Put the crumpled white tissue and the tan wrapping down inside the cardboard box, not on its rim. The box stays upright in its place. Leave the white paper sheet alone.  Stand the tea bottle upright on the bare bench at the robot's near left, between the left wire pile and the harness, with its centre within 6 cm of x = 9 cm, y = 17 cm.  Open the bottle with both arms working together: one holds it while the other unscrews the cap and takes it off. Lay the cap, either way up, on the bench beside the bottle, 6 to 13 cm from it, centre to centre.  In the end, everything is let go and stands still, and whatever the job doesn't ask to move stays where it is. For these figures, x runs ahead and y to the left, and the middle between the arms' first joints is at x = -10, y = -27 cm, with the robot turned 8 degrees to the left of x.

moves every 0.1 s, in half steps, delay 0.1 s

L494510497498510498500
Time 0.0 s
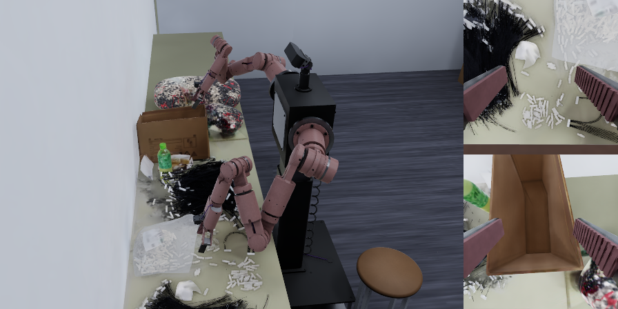C534 R451763747448585492492505600081e489742793 L473785528469595497488499599082e525760509

L491520491497518494500
L482540482493538487500
L472556477492558485500e521466436
L467570468488570481500e509456437
L464578464487578476500
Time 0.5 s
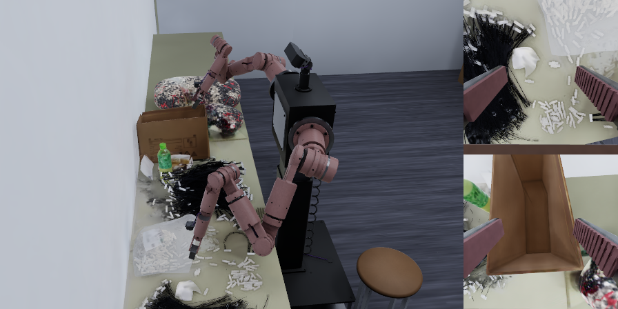C534 R451763747448585492492505600081e489742793 L468795527478597503527503596082e527756501

L463572468488572479500
L465562470488566481500
L473550475492552485500
L478538479493540489500
L486526484495526493500
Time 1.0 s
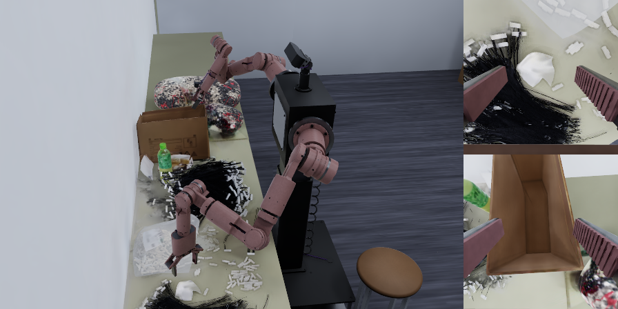C534 R451763747448585492492505600081e489742793 L460812521497600502579502561082e520746497

L491514489496514496500
L497506494498506498500
L499500494
L501500494
L501500494
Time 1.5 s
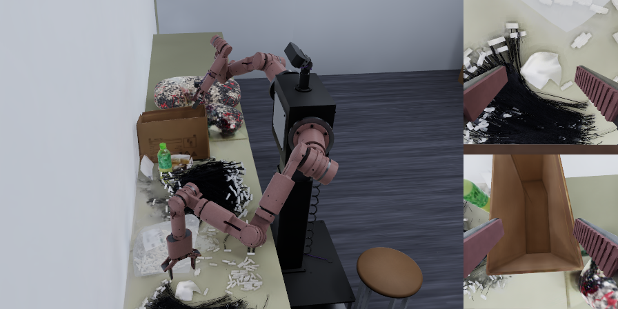C534 R451763747448585492492505600081e489742793 L458815520500600500585500552082e518744499

L501500492
L501500494
hold
L500514498
L500530498
L504552500500498498500
L504568502
L504562502
L504550500
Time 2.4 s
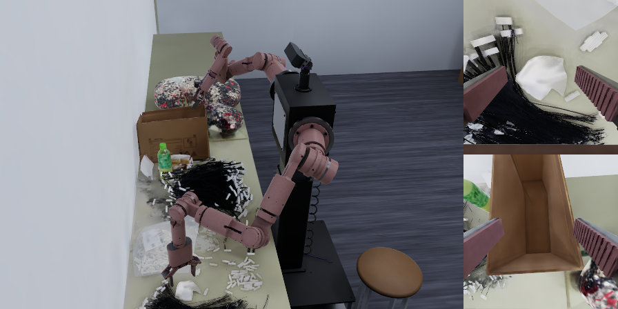C534 R451763747448585492492505600081e489742793 L458826520500600500584500554082e519748501

L502536498
L502526498
L502514500500498500460
L502504500500498500460
L500500500500500500460
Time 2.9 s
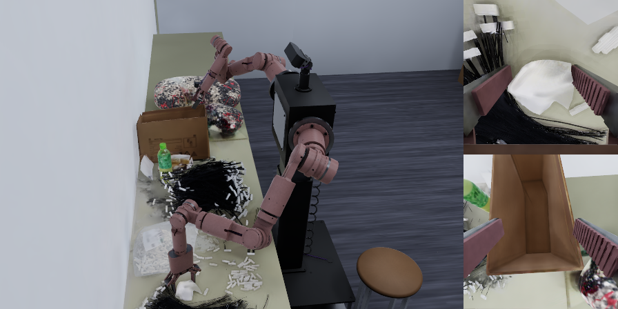C534 R451763747448585492492505600081e489742793 L458834520500600500584500554070e520750502

L500500500500500500460
L500500498500500500460
L500500500500500500460
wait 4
R501498492498500500500 L500484500500496500490
R504496484496500500500 L500470500500494500490
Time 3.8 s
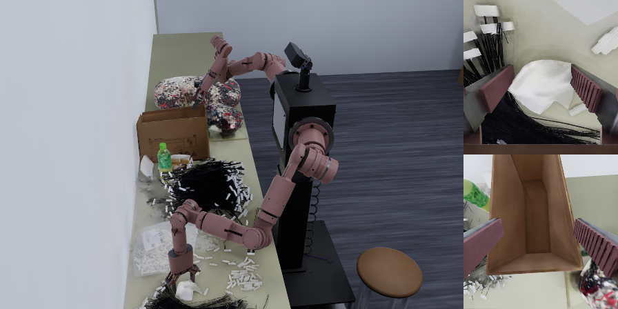C534 R451763747448585491492505600081e489742793 L458833520500600500584500554068e520750502

R508490465490502497500e488474501 L499434506500484500490
R512484449487502494500e480466498 L499406510500474500490
R515480437485500494500 L495400542502460496490
R517476419479500494500 L498404570507446493490
R518474411477502493500e472478463 L496412592509442493490
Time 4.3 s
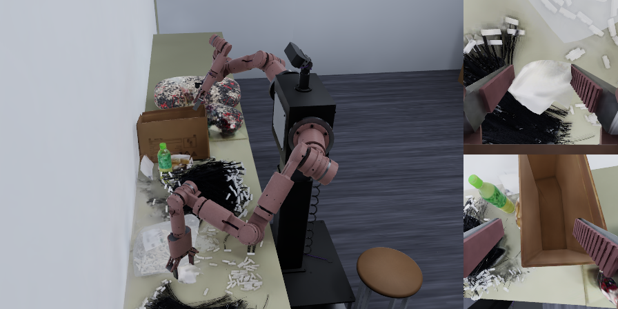C534 R454760734451586482494517598081e484737788 L459813526503600501565497576067e515746504

R518476411477502493500e477474471 L497420600509440493490
R519480418477500491500 L498422604509440493490
R520482412475500491500 L501422603509440491490
R520486410473502491500e491504469 L500428607509442489490
R520490408473502491500e496508477 L500432609509442489490
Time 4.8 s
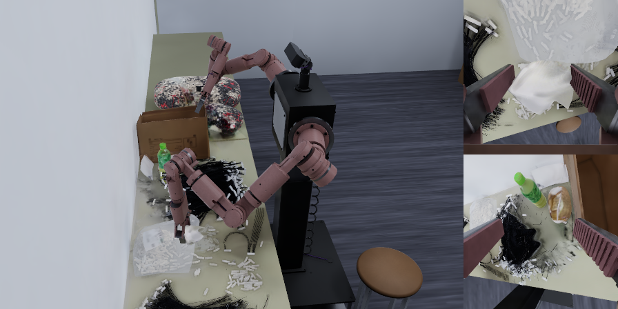C534 R459755710458583463498540592081e478736776 L459792552508599512511487599067e504742521

R520498414475502491493 L500440613508444487490
R522500412471502491493 L501450619508446485490
R522504412471502491490 L502462623508450483490
R522506410471502489495 L504472625508454481490
R524506410471504489493 L504478625506454481490
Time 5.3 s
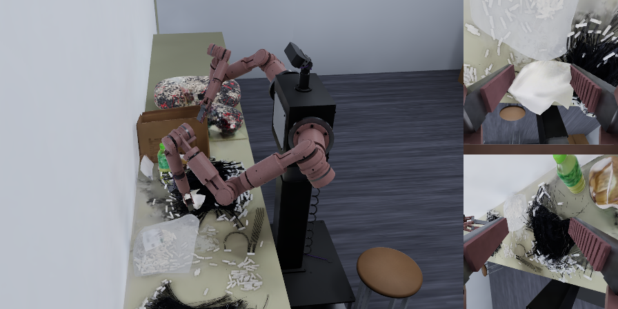C534 R464754686463573443505563578072e481745767 L460780582514596524457484589067e498736543

R524508412471504489495 L504480625506456481490e495474566
R524508414471502489492 L506482625508458479490e499474562
R521508418473502489495 L506484623508458479490
R520506428477502491494 L505484619506458481490
R519506438479502494500 L506484613506460481490
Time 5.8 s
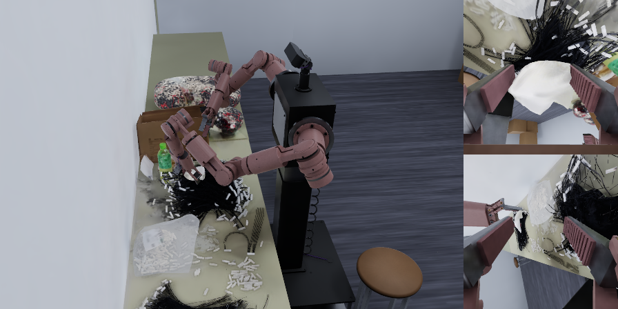C534 R469755663467559426514580558062e491760757 L461775615519591538421491560067e497730561

R513506453483500494500 L506486593506468485490
R510506465489500495500 L504490575505474489490
R507504475492502495500 L502494551503484492490
R506502483494500497500 L503496530501492494490e498488504
R503500492e502500504 L501496512e495494493
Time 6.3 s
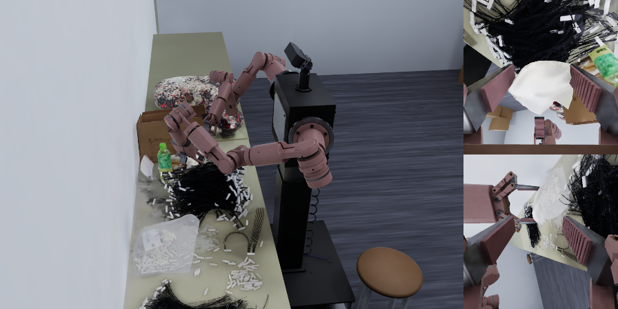C534 R472755653469551420518586547059e500768753 L462772635519587546408499539066e499726571

Re495496506
hold
hold
hold
R495508487
R491516475
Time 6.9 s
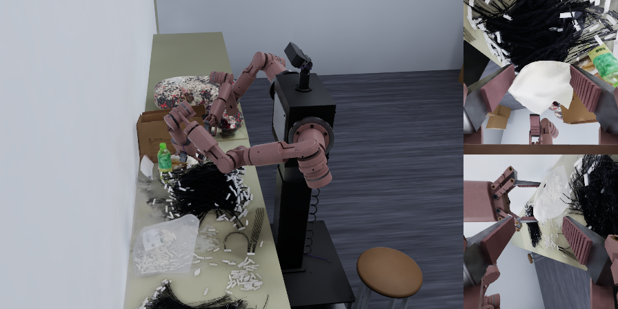C534 R472756652469550419518587547059e501769753 L462772636519587547407500537066e499725570

R485528458
R480536443
R482536444
R484532446
R488524462
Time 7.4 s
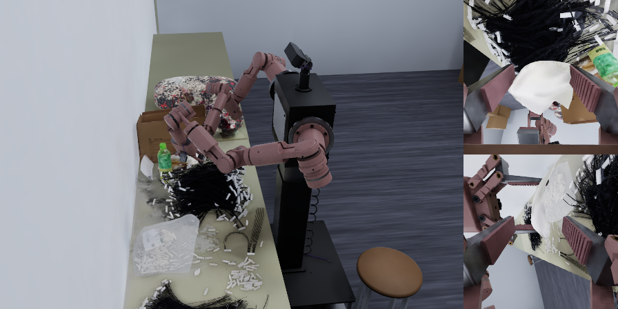C534 R467764639469550419518587547059e506771747 L462772636519587547407500537066e499725570

R494514477
R497506490500500500460
R500502498500500500460
R500500500500500500460
R500500500500500500472
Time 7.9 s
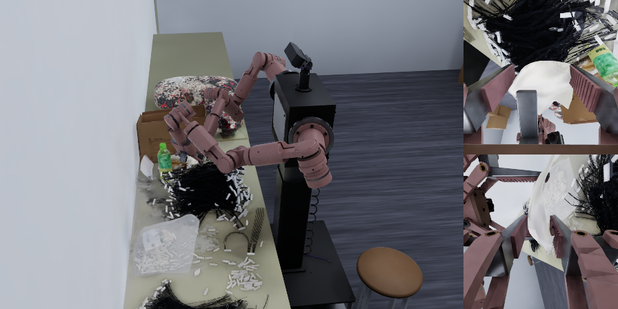C534 R466767635469550419519586547023e507772744 L462772636519587546407500537066e499725570

R500500500502500502483
R500500500500500500484
R500498498500498500484
R498500500502500500484
hold
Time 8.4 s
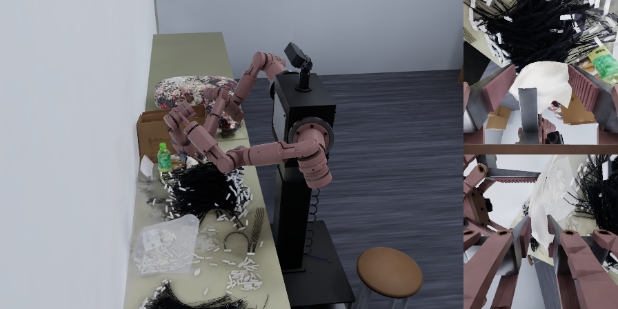C534 R466767635469551420519586547017e507772744 L462772636519587546407500537065e499725570

hold
hold
hold
L500500502502500500517
L500500502502500500517
L500500500500500500516
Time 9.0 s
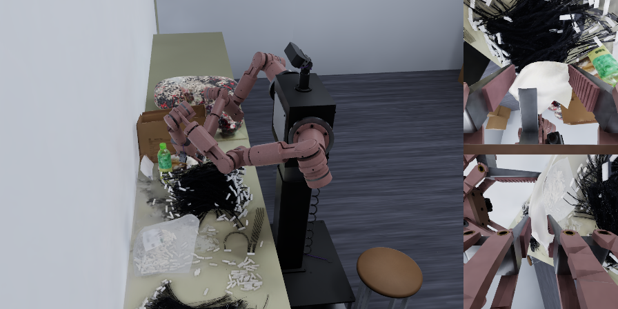C534 R466767635469551420519586548017e507772744 L462772636519587546407500537071e499725570

L500500500500500500505
hold
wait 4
R505490513 L494504485
R510482523 L489506471
R508464551502502498490 L479510439500504502500
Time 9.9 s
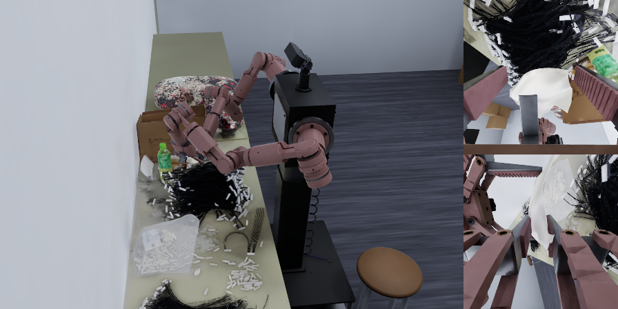C534 R466765637469551420519586547017e505770744 L461773634519586547407500537080e498725569

R510448578505506494490 L469514412500510504500
R479456594513518487490 L482506407501532508500
R452470605521528478490 L498496413502554514500
R438472606523532472490 L506488428502560516495
R432478603525534471490 L513486441502560516495
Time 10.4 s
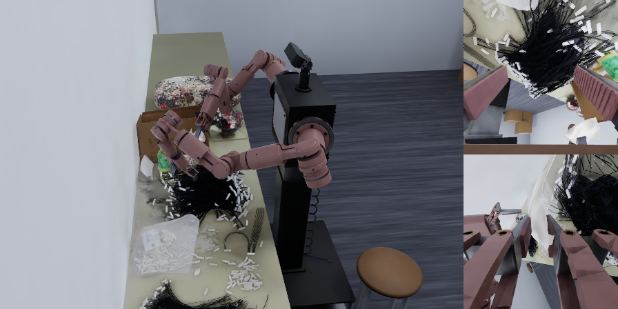C534 R462756660466565432539575553017e491759746 L458774613525587542424491564080e494721558

R432478601525534471490 L516484447502562516493
R434478603525534471490 L516486447502562516495
R436480604525534471490 L516486447504562517494
R436482604525534471490 L516486447504562517500
R436482606528534469490e463404540 L516486447502562518495
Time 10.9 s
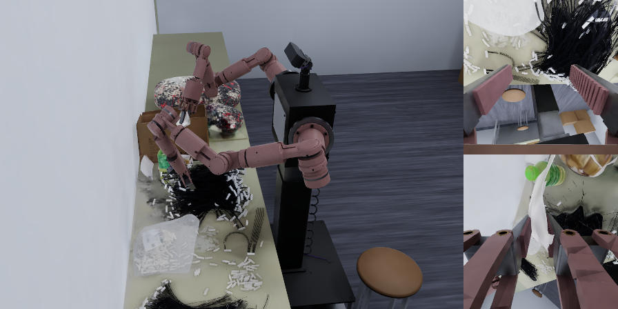C534 R444752688472588462574545549017e475736746 L462770599532591527476480595071e492715554

R436482606528534469490e471398543 L518488448502564518500
R436482608525534471490 L518490450502564516494
R438482608526534469490 L516488449502562516500
R442492606523530474490 L516488447504562517494
R446500607518524480490 L516490447504562517500
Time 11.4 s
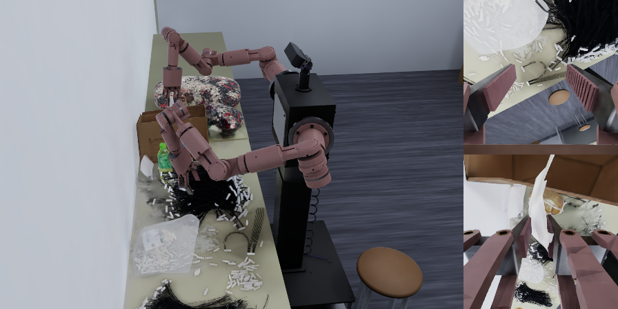C534 R427749717492599492595510530017e469712753 L467766585527596511539479590064e492718547

R460528586509514487490 L516490447502562516495e500506446
R475550562505508492490 L516488449502564516500e501500438
R488580533502504496490 L514488445502564518494
R499596508 L516488445504562519500
R502604500 L516488447504560517494
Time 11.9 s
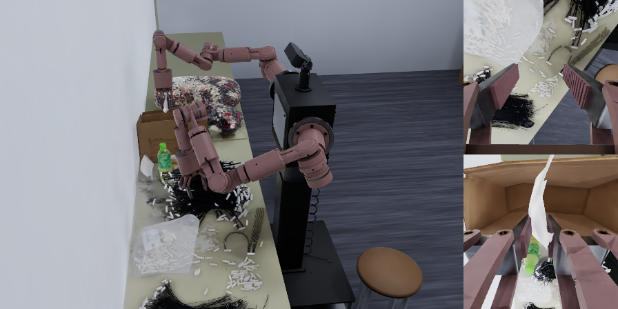C534 R419762733500600499598500520017e469710758 L472763571514599501586487549057e493720534

R502604500 L515488451502560516500e512484425
R502602500 L513490459502548514500e512474425
R504602500 L510492461501536510500
R504602500 L507494475501528508500
R504602500 L504496482499522506500
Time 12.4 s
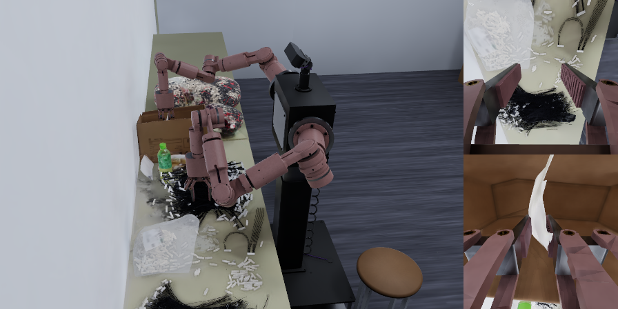C534 R419789733500600499598500520017e473728761 L475760560501600500600499504053e496718519

R504600500 L503498490500512502500e507478471
R504600500 Le507474473
R504586498 L498498496
R504570500
R502548500
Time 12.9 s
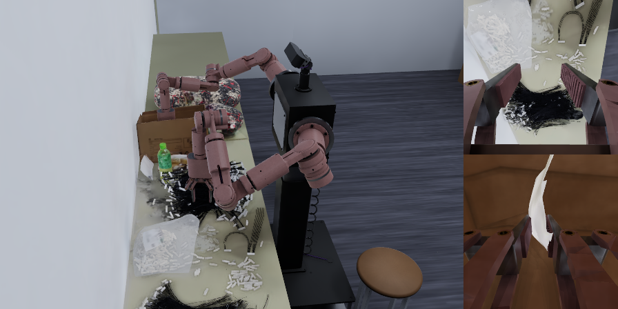C534 R419813733500600499598501520017e477739761 L476760558500600500600500497053e497715514

R504532500
R502516500500500498530 Le503490492
R502504500500500498530 Le503490492
R500500500500500500525
R500500500500500500507
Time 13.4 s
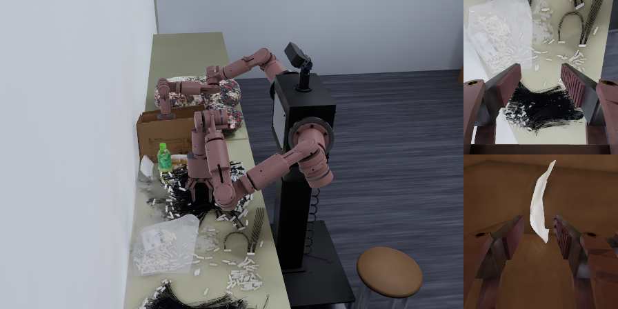C534 R419819733501600499598499520042e478741759 L476760558500600500600500496053e497714513

hold
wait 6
R500486500
R500470500
R498436500
R498410500
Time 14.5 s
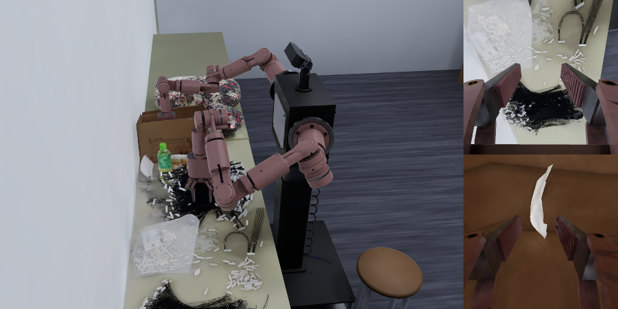C534 R420814733501600500598499520045e477739760 L476760558500600500600500497053e497714513

R496392500
R496384500
R494380499
R496378500
R496378500
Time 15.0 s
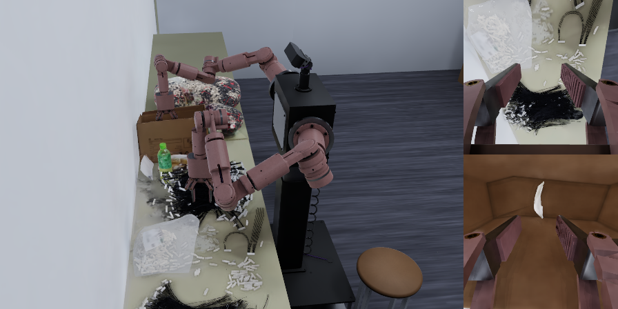C534 R420785733501600499598499520045e472725760 L476760558500600500600500497053e497714513

R496380500
R501386488503494506500
R509394477505488511500
R522434444511472523500
R535468417518460534500
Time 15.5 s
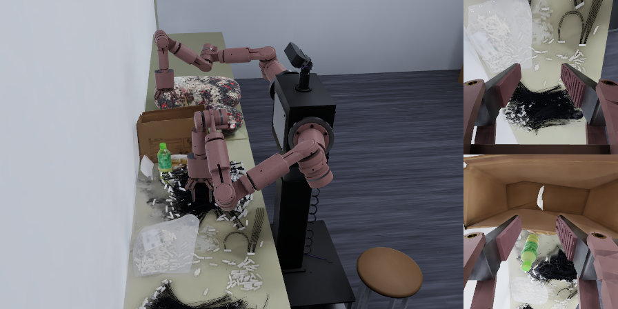C534 R421756729495600503596505527045e469710755 L476760558500600500600500497053e497714513

R545496404524450539500
R548506397525446543500
R548522397527442545500
R545532402529438547500
R537554420529436549510
